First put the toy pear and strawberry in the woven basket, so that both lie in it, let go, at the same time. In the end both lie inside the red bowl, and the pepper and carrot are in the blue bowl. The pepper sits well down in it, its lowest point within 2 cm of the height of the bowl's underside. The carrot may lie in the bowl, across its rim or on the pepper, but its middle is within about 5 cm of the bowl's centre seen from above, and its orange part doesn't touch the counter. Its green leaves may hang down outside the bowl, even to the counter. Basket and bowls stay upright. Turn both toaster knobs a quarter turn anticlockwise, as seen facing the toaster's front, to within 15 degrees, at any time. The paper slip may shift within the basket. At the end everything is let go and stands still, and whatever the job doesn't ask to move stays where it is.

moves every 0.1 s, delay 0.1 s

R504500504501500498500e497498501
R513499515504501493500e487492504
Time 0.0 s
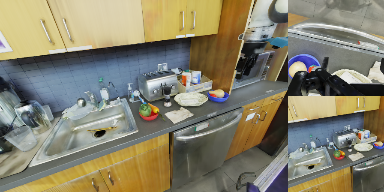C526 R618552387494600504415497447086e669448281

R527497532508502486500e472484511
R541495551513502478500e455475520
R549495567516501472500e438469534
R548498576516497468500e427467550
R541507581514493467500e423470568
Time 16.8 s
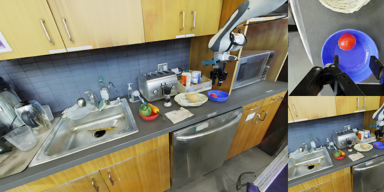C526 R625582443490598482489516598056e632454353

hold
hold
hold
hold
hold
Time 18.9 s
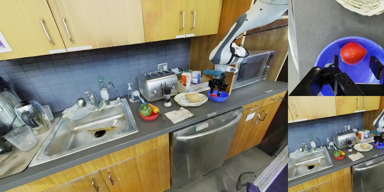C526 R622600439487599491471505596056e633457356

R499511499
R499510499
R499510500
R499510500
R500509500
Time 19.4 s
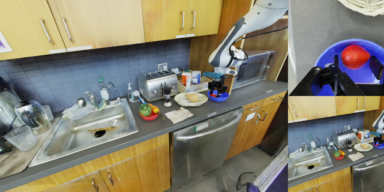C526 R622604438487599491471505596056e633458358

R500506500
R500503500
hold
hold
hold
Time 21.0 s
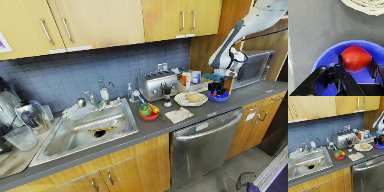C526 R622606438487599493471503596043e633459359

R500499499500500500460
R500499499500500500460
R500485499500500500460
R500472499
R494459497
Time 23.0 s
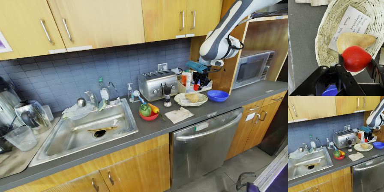C526 R582578429488598516469481593042e623443334

R458495504506503499490
R460501511504503500490
R471514521502503500490
R479528530
R487544529
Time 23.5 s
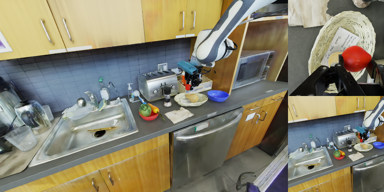C526 R568575428488597522469475592042e620444334

R492553525
R493555519
R493544515
R493536513
R493530513
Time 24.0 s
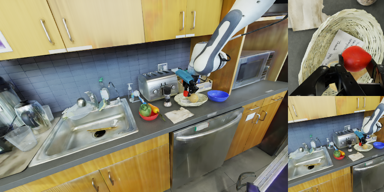C526 R567590432488597522470476592042e616450345

R494526512
R495522511
R495520510
R496518510
R496517510
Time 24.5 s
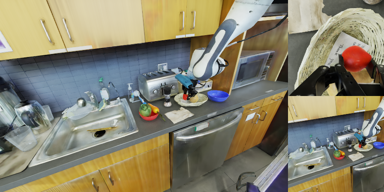C526 R566597432488597522470476592042e614454350

R496517510
R496517510
R495516509
R495515509
R496513509
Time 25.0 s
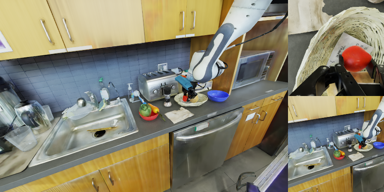C526 R566600432488597522470476592042e613456352

R496510509
R496509509
R496508509
R496508509
R496507507
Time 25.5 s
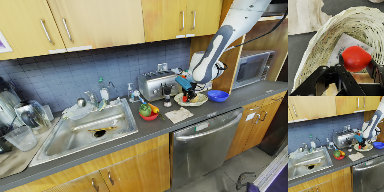C526 R566601433488597522470475592042e612457353

R497506505
R499503503
hold
hold
hold
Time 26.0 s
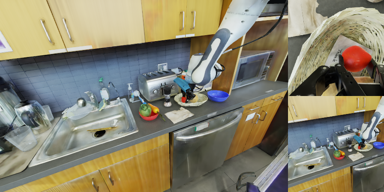C526 R565603435489597523471475592042e610459354

hold
R501499499
R501499499
R501499499
R501499499
R501499499
R501499499
R501499499500500500514
R501498498500500500514
R501498498500500500514
R501498498500500500508
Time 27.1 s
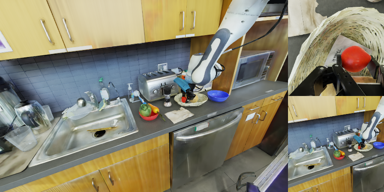C526 R565603435489597523471475592052e611459354

R502485497
R502472495
R504451492
R505436487
R501431482
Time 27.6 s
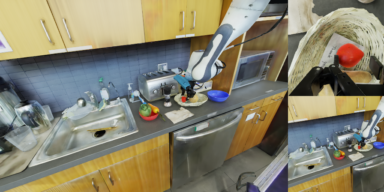C526 R565596436489596525471473592056e612455350

R496432478
R486445474497497498500
R479457472496494498500
R470470472495492497530
R463479473494490497530
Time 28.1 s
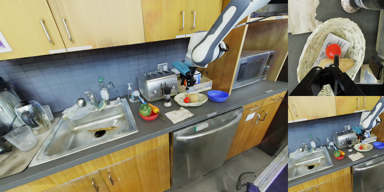C526 R561574431490596525469474591057e617445336

R460484475494490497527
R455488478494490497517
R453491480494490498508
R454493482494490498500
R452496482494491498500
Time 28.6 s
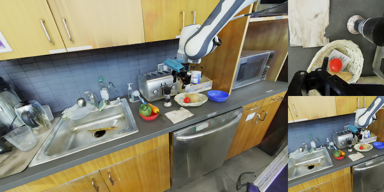C526 R547568422491598520458478588086e615444332

R450499483494491497500
R450502484494492497500
R448504484494491497500
R448506485494492497500
R449507486494492497500
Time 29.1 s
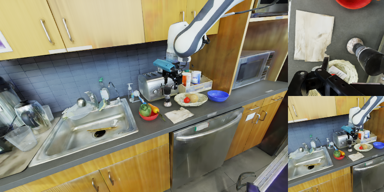C526 R532566415493599515448483584086e611445333

R449508486494492497500
R448508486494491496500
R449508486494491496500
R447509485494491496500
R447510485494491496500
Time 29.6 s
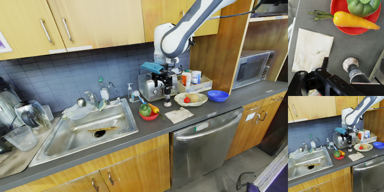C526 R516567408495599510439489578086e604449337

R448511485494491496500
R451511486495492497500
R456511488495493497500
R462510490495494497500
R467508492496495498500
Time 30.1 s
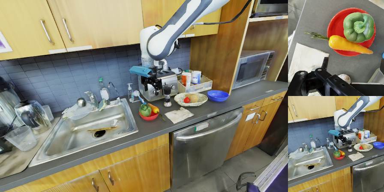C526 R501569402498600506431494572086e597455341

R472507494496495498500
R476507494496496498500
R482506495496497498500
R483506495497497499500
R484505495497497499500
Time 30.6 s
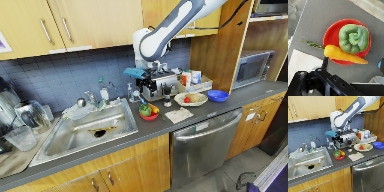C526 R494570401499600505429496570086e592460343

R484505493497496499500
R484505493496496498500
R484505493496496498500
R487505494497497499500
R489505495497497499500
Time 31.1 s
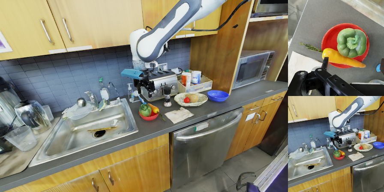C526 R491570400500600504428497569086e590461344

R492505496497497499500
R492504496497497499500
R493504496497497499500
R493504496497497499500
R493504496498498500500
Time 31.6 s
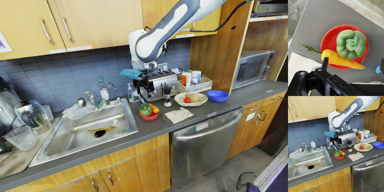C526 R490571399500600503427498568086e589462344

R495503498
R497501498
hold
hold
hold
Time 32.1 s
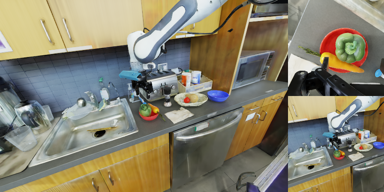C526 R488572399501600502426499567086e588464345

hold
hold
hold
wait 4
R502511504500498500500
R502522509500497500500
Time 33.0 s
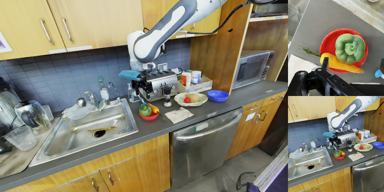C526 R488571398500600502426499567086e588464345

R502535511500497500500
R501546513
R499548513
R497546512
R497532511
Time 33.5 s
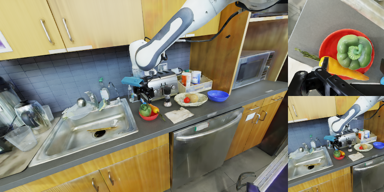C526 R490582399501600499425501566086e586468348

R496526510503499501500
R496522510503499501500
R496521511503499501500
R496518511503499500500
R496517511504499500500
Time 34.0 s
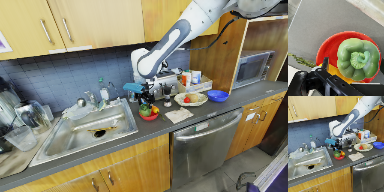C526 R490591399501600498425502566086e584472350

R495516511504499501500
R495516510504499501500
R496517509503499501500
R496518509503500500500
R496516509503500500500
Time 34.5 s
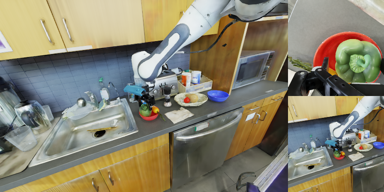C526 R490594400501600498424502565086e584474351

R496514509504499500500
R495513509504499500500
R495510509504499501500
R495509509504500501500
R496507510504500501500
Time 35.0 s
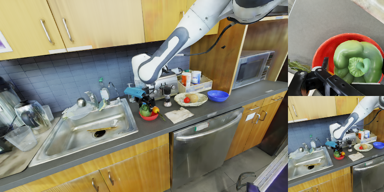C526 R490597400501600498424502565086e583475352

R496507509504500500500
R496506509503500500500
R496506509503500500500
R496506507
R497505505
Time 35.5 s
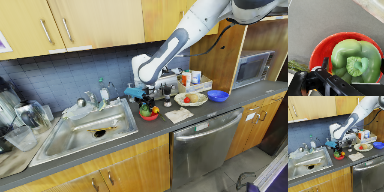C526 R489598401501600500424501565086e583476352

R498503503
hold
hold
hold
hold
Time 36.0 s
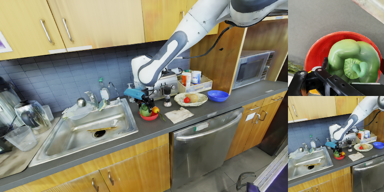C526 R488599402501600501424500565086e582477352

hold
hold
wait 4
R501499499500500500460
R501499499500500500460
R501499499500500500460
